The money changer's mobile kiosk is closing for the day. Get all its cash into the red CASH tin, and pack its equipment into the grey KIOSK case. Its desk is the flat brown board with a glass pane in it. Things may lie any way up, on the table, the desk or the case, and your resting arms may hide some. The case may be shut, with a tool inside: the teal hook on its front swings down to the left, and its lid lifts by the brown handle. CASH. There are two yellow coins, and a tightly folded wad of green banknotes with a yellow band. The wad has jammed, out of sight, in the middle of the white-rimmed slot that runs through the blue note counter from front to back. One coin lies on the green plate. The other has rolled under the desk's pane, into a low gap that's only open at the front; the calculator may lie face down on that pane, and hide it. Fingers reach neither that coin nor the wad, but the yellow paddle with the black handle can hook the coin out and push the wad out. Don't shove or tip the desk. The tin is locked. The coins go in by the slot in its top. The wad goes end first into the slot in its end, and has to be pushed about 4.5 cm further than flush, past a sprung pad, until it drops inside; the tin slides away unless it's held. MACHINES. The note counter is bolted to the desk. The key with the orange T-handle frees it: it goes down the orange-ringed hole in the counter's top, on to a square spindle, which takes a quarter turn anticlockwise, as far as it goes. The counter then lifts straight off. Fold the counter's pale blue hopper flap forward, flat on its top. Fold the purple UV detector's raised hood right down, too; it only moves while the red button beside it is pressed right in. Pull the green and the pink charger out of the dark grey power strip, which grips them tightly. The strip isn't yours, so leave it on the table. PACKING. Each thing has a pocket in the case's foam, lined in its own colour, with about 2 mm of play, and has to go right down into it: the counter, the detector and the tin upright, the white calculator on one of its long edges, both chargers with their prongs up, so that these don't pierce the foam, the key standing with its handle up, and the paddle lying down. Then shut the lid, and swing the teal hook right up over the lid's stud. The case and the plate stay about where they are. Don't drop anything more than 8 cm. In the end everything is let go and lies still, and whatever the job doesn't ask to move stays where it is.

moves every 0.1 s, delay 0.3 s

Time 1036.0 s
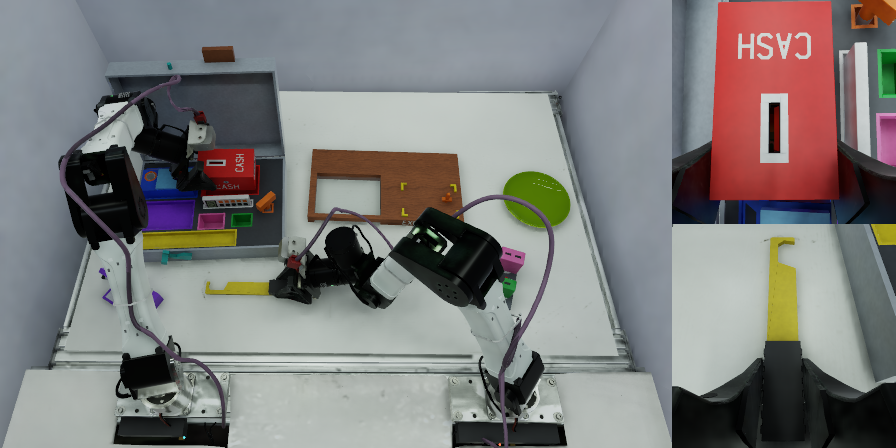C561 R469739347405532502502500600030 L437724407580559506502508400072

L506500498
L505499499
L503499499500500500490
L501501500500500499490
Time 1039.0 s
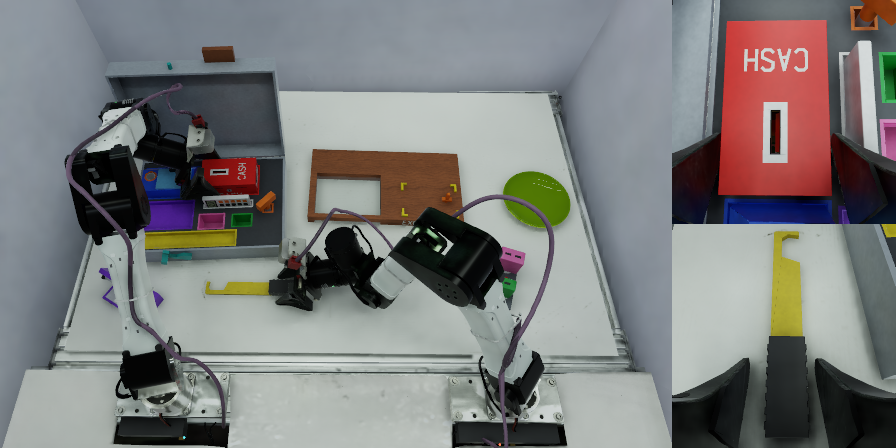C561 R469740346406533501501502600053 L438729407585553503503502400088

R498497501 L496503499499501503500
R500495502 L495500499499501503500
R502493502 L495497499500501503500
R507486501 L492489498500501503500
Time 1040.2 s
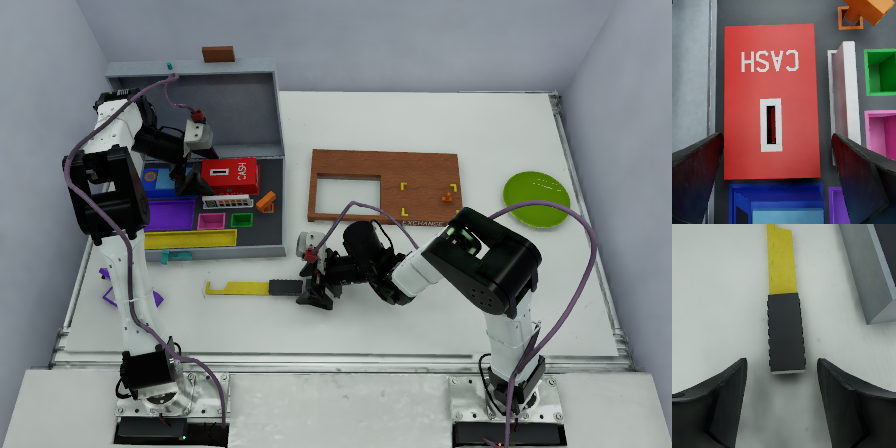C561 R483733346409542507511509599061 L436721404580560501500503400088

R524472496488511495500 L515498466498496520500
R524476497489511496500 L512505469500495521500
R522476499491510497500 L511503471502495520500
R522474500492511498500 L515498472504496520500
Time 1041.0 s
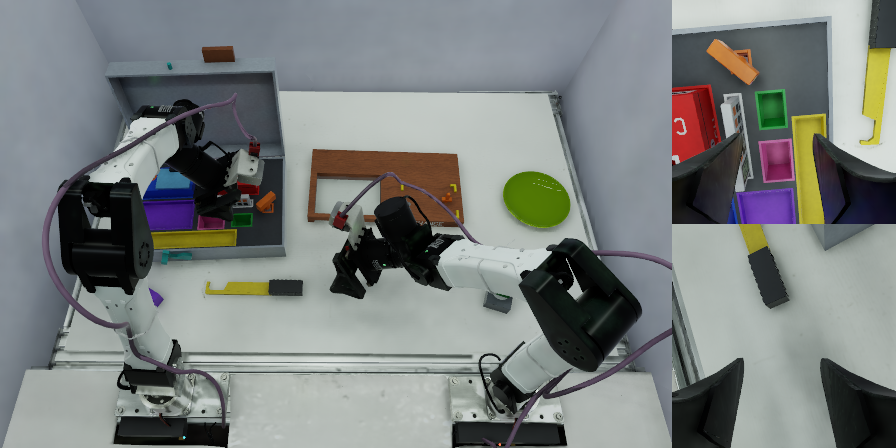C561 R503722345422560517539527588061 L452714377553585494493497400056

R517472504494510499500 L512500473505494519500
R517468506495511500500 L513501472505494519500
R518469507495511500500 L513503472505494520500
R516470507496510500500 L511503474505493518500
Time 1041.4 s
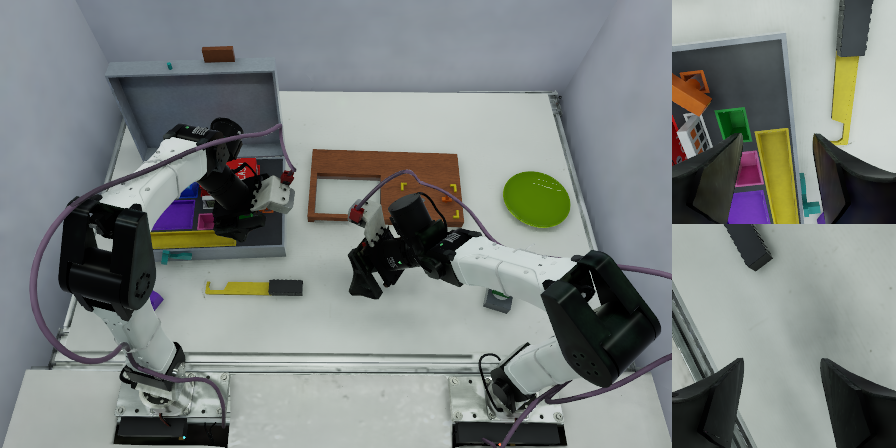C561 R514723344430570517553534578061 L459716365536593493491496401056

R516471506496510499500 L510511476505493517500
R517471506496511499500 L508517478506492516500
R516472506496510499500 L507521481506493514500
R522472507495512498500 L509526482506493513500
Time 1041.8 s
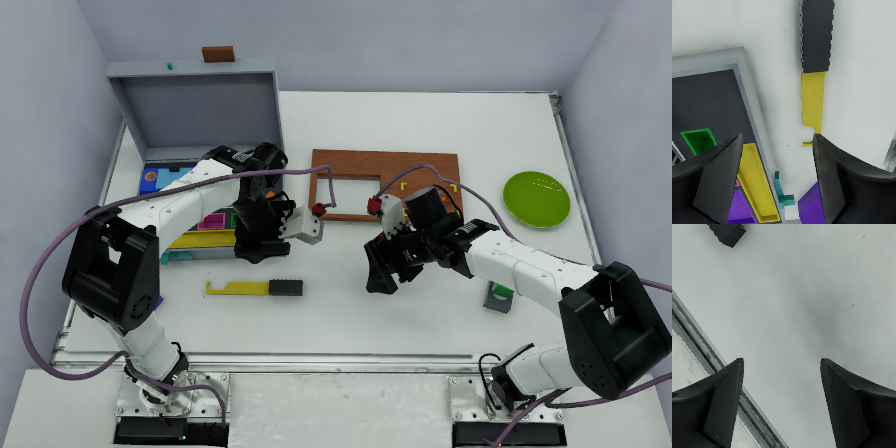C561 R523721343438576517565537567061 L465719354518598492489494401056

R526472507493514496500 L510531484506493513500
R518474507496510498500 L505525491505493510500
R520475506495511497500 L502515498505494506500
R523477504494512496500 L498503506506493502500
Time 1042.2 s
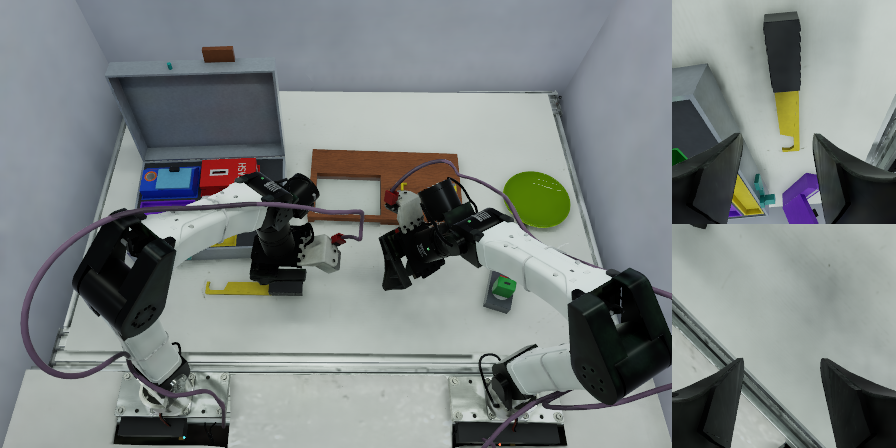C561 R532720343447583516576539553061 L469727346504600494490494401056

R531477505492515495500 L497499507506494500500
R535478506490517493500 L497499505505495500500
R536480504489516492500 L496499504504496500500
R536482503488516491500 L497498504503497500500
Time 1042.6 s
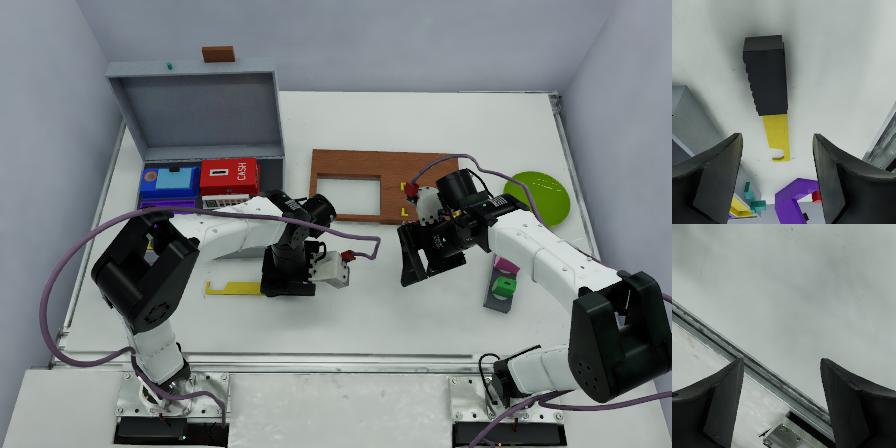C561 R542717343456589513585537537061 L470731344500600495492495400056

R537482502488516491500 L498497504503498499500
R538482502488516491500 L499496503
R538483502488516490500 L499496502
R539484502488516490500 L500497501
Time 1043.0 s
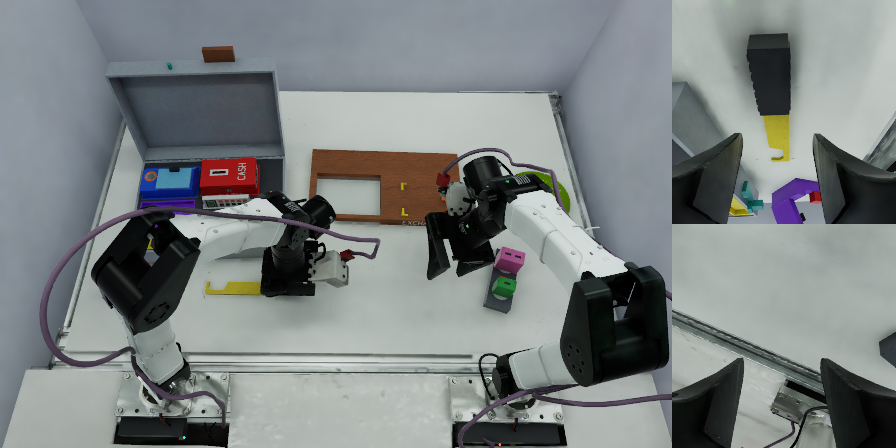C561 R556715343467594504594532515061 L470732345499600497494497400056

R539491501488516489500
R539498501488516489500
R526498502493511492500
R522501504495510493500
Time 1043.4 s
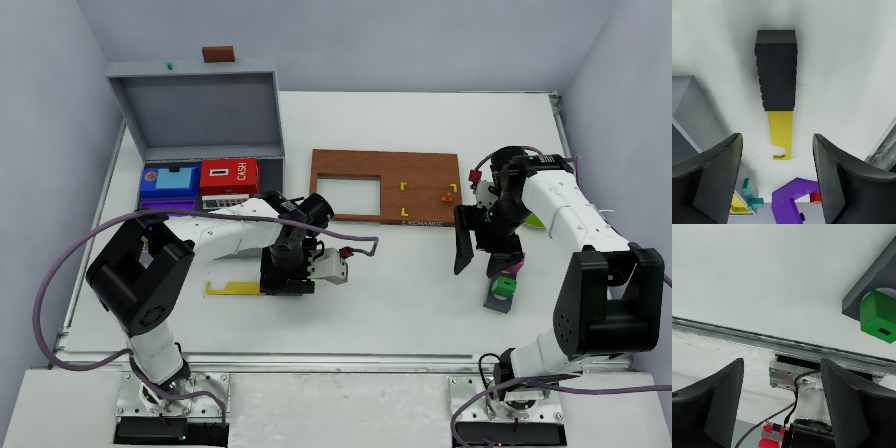C561 R569713342478597493597522494061 L470730345500600499495499400056

R519501507498509494500
R519502509498509494500
R518503510499509494500
R514501510500507494500
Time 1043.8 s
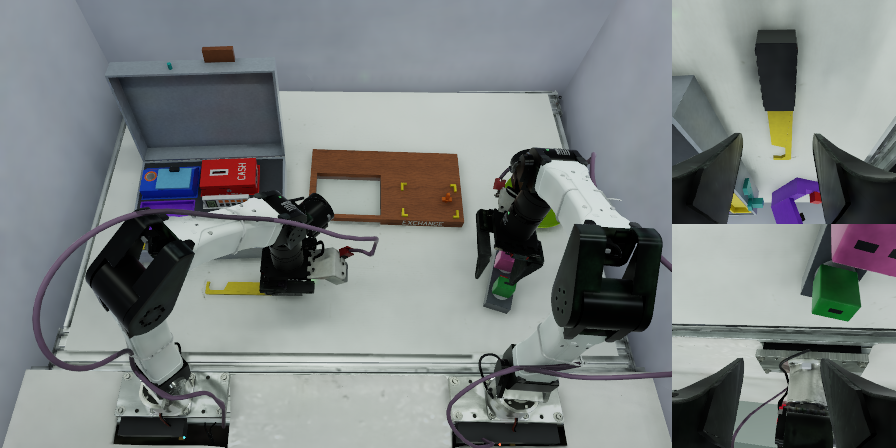C561 R578717340484597482597513481061 L470730345500600499495499400056

R511498511502506495500
R509497512503505496500
R508497513503505496500
R508497513503504497500
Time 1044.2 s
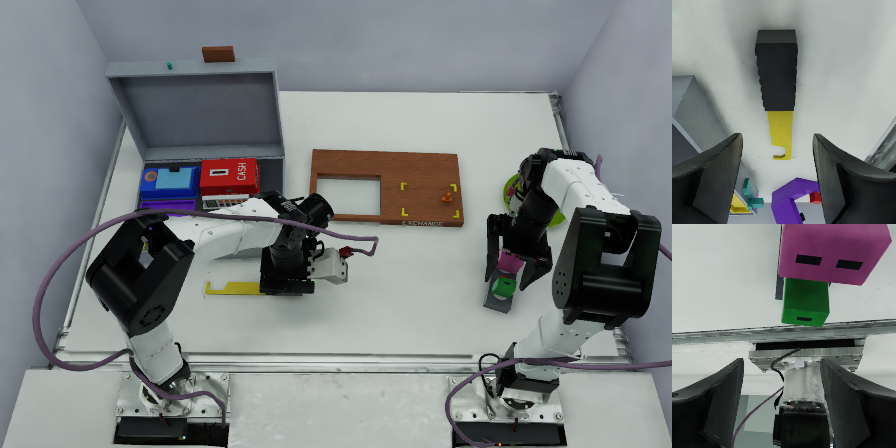C561 R583720339487596475596506473061 L470730345500600499495499400056

R507497512503504497500
R507497512503504497500
R504495512504503497500
R502494513505502498500
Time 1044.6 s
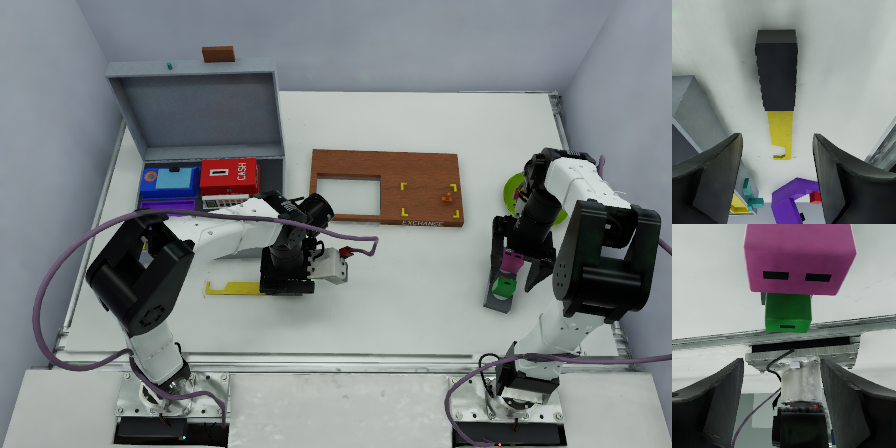C561 R586722339489595472595502469061 L470730345500600499495499400056

R500492513506502499500
R500492512506501499500
R500492512506502499500
R499492512506501499500
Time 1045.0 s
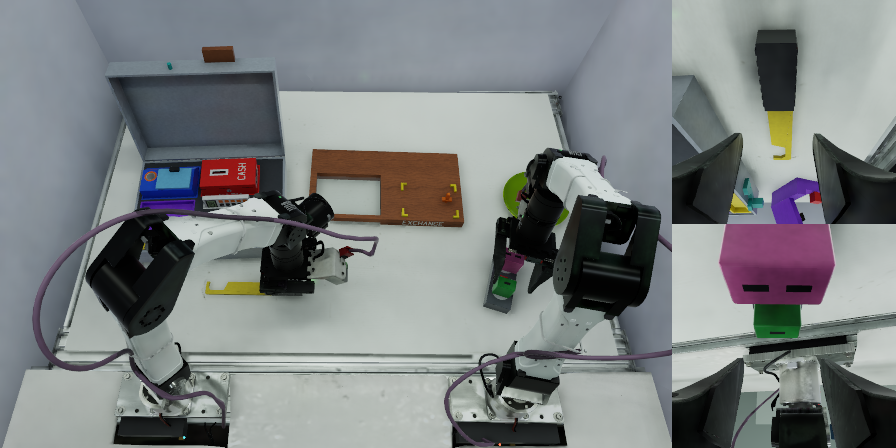C561 R587722339490595471595500468061 L470730345500600499495499400056

R499493511506501499500
R499494507504501500500
R498496504503500500500
R498496503
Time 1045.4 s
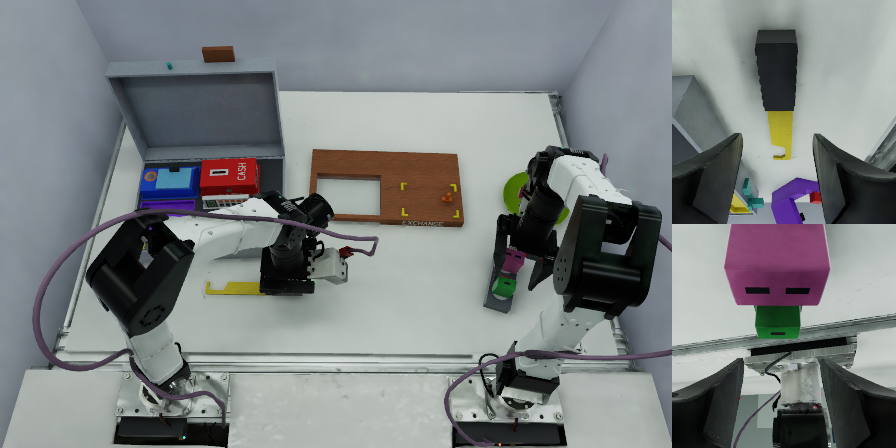C561 R588721341490596473594500467061 L470730345500600499495499400056

R498497502
R499498501
hold
hold
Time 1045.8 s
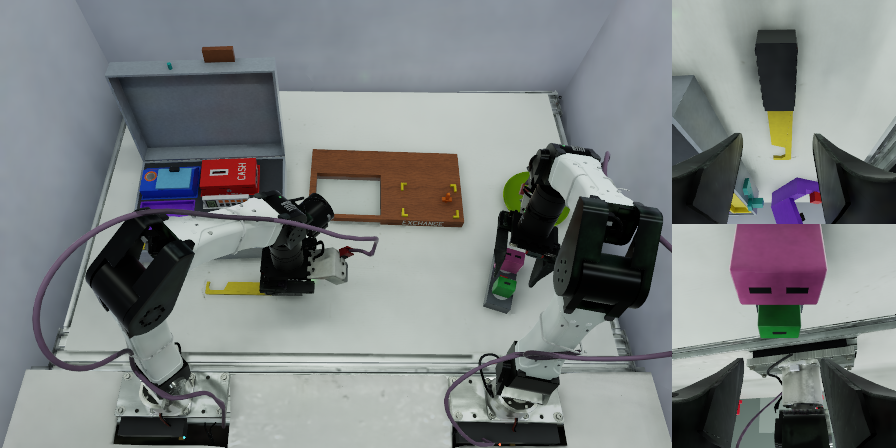C561 R588720342491596475594501466061 L470730345500600499495499400056

hold
L499504500
L498507500500499501500
L497512500
L497516500
L498519500
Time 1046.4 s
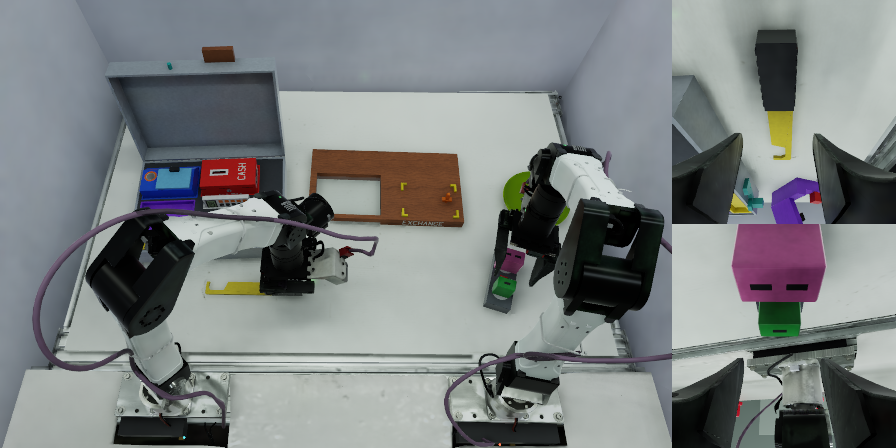C561 R588720342491597476594501466061 L469731345500600499495499400056

L499519501
L500514502
L501512502
L501511502
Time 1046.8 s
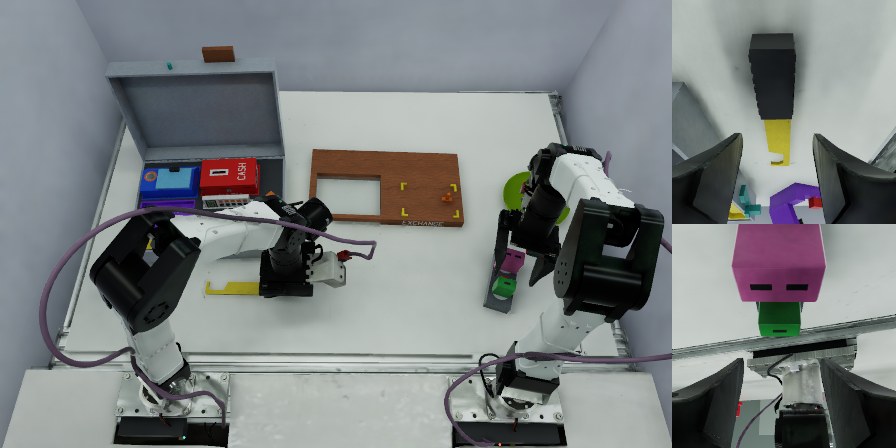C561 R588720342491597476594501466061 L468735345499600498496498400056

L500512501
L500511501
L500510501
L500510501
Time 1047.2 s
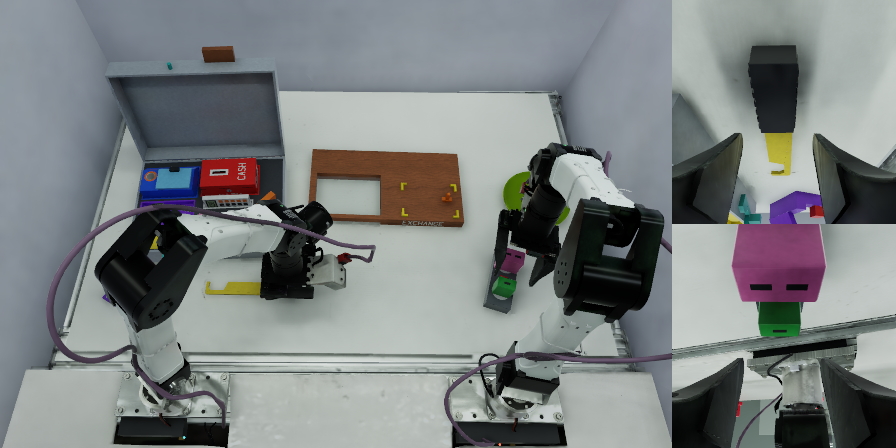C561 R588720342491597476594501466061 L469738345500600499496499400056

L499510501
L499508500
L499505500
L499503500
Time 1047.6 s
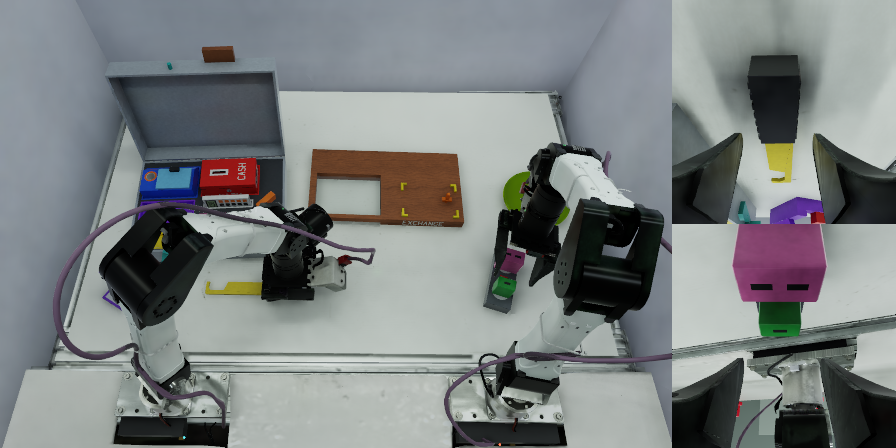C561 R588720342491597476594501466061 L469740345500600499496499400056

L499503500
L499503500
L499502500
L498502500500499501461
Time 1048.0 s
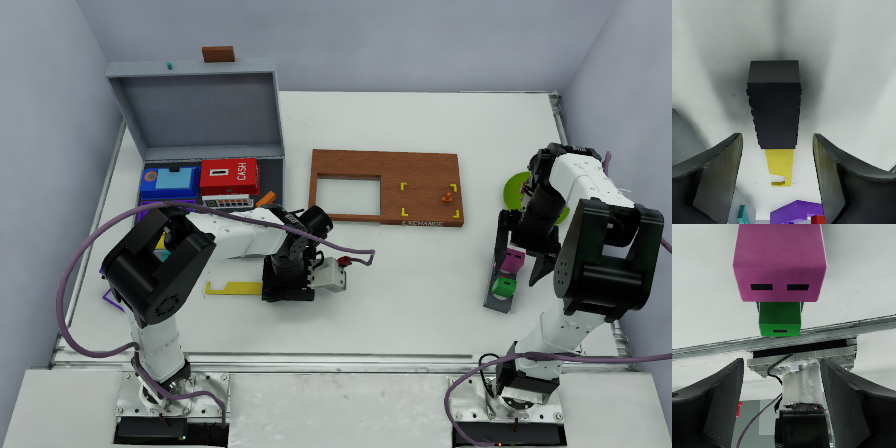C561 R588720342491597476594501466061 L469741345500600499496499400056

L499501500500499501461
L499500500500500500471
L499500500500500500488
L499500500500500500488
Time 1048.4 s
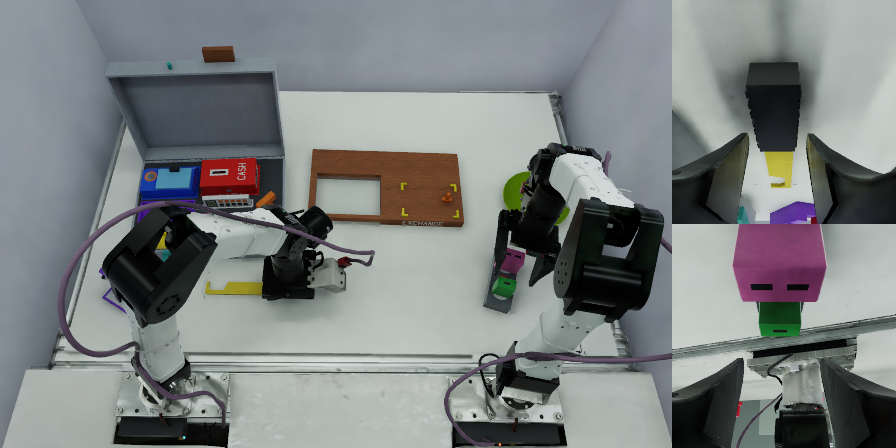C561 R588720342491597476594501466061 L469742345500600499496499400030

L499500500500500500488
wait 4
L499497500
L499495500
L499486500
L499477501
L493461506
L488447511500499500490
L480444519
L473451521499500499490
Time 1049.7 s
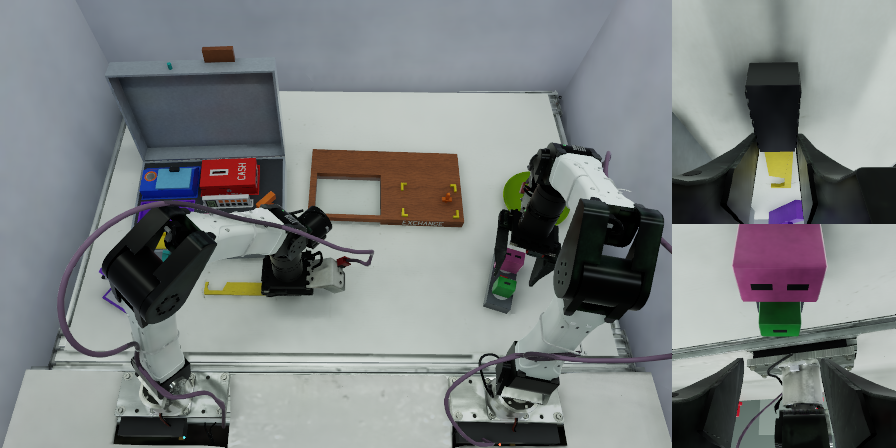C561 R588720342491597476594501466061 L467740345498600497497497400030

L467461517497502501490
L464469516495503502490
L466471517496504501490
L465473520496504500490
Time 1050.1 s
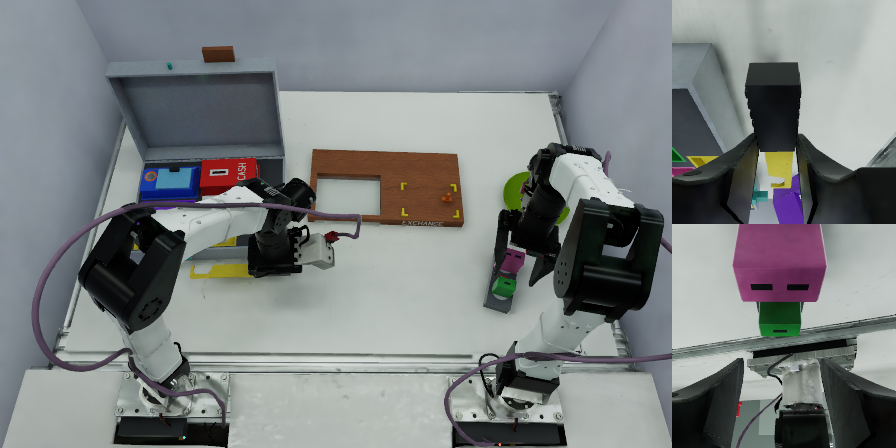C561 R588720342491597476594501466061 L460728353500600498502498400030

L477478513497504499490
L477481514497504499490
L475484514496504500490
L470483519495504500490
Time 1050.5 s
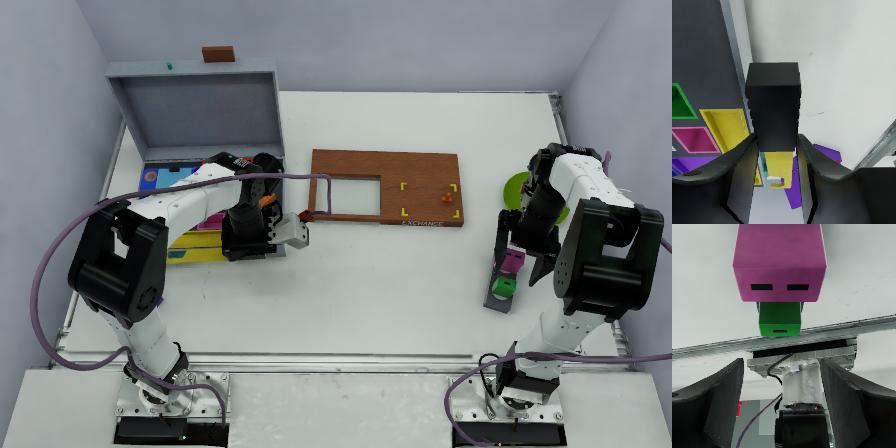C561 R588720342491597476594501466061 L448722360498600496505496400030

L468491520496503500490
L473497516496504500490
L480502511496504500490
L486501510497504500490
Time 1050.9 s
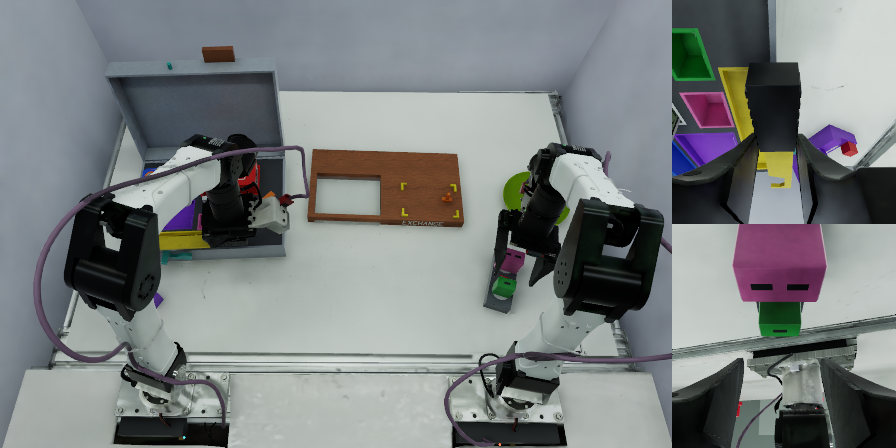C561 R588720342491597476594501466061 L439720366498600494506494400030

L492501509498504500490
L497502507499504500490
L500502506500503500490
L500503507501503500490
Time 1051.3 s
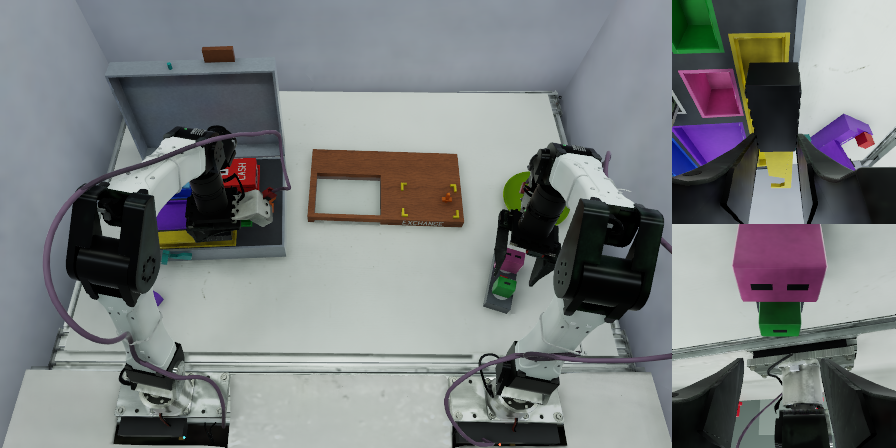C561 R588720342491597476594501466061 L432723368498599489505489401030

L500501507
L500502505
L501504503
L501507502
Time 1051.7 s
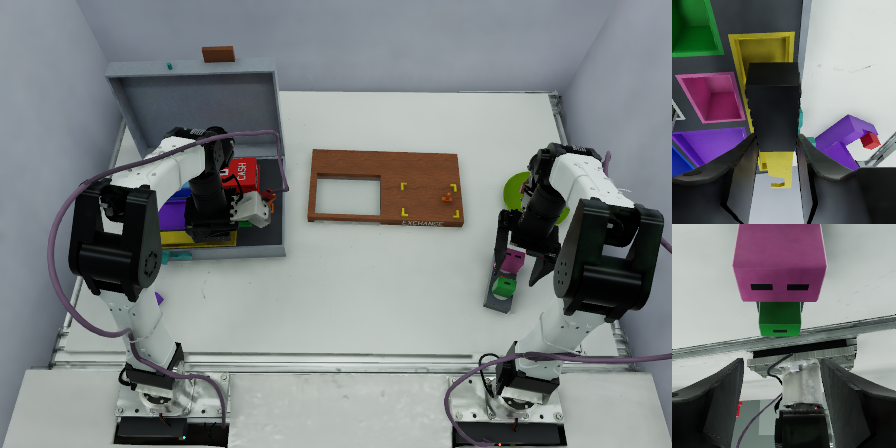C561 R588720342491597476594501466061 L432725369498599489504489401030

L501506501
L501503501
hold
L501498501
